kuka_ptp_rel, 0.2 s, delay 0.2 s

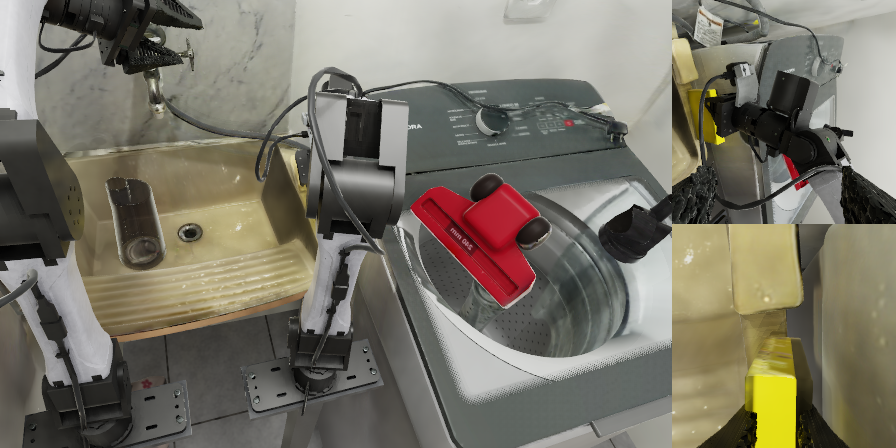R joints -17 95 61 -38 -3 -15, 340 -245 593, 30 -5 -95, -5 -100 4, 17. L joints -4 102 120 -80 59 -17, 351 -22 899, 18 -87 -47, -15 -49 86, 63. Camera -250 1 1253, 57 -29 -77, -29 -95 14

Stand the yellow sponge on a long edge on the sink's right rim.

R: PTP_REL {A1 0.06, A2 -0.38, A3 1.67, A4 -1.09, A5 0.66, A6 0.54}
R: GRIP(13.6)
L: GRIP(62.6)
